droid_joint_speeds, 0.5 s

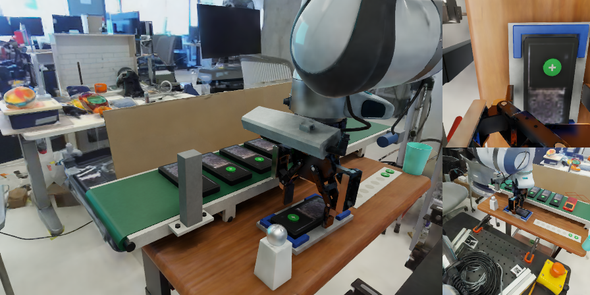R joints 25 27 -14 -135 18 160 83, 493 67 22, -1 0 -100, 100 2 -1, 76. Camera 251 422 295, 75 -55 -37, -59 -81 2

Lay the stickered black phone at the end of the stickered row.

[-0.01, 0.00, 0.01, 0.00, 0.00, -0.01, 0.00, 0.60]
